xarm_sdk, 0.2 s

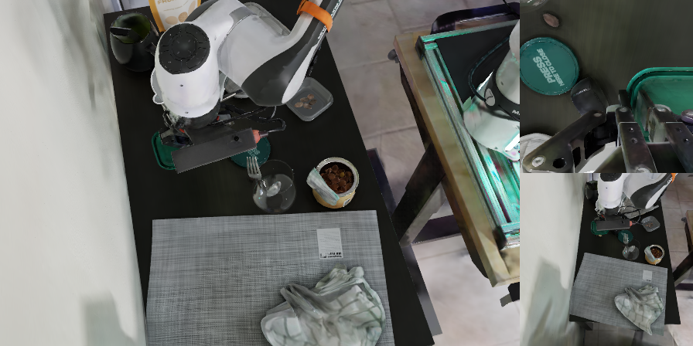R 618 -27 112, 3 -15 -99, 99 13 1, 14. Camera 607 496 1039, -9 -42 -90, -98 20 0
arm.set_servo_cartesian([617.7, -26.7, 111.6, 179.6, 8.6, 97.2])
arm.set_gripper_position(138)

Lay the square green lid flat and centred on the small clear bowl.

arm.set_servo_cartesian([530.4, -44.9, 124.3, 180.5, 9.5, 104.8])
arm.set_gripper_position(0)
